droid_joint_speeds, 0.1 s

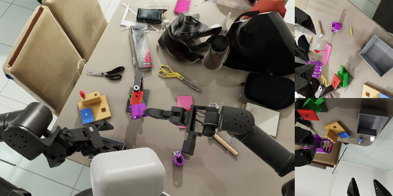R joints -66 -71 71 -120 26 -32 16, 392 -31 255, 22 88 -42, -10 45 89, 4. L joints -96 67 -66 -145 -33 -60 -49, 275 68 294, 34 -49 -80, 86 51 6, 64. Camera 32 -48 1164, 42 2 -91, 7 -100 1

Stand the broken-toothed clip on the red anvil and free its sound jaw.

[0.42, 0.55, -0.59, 0.59, -0.79, 0.76, 0.81, 1.00, 0.00, 0.00, 0.00, 0.00, 0.00, 0.00, 0.00, 0.30]
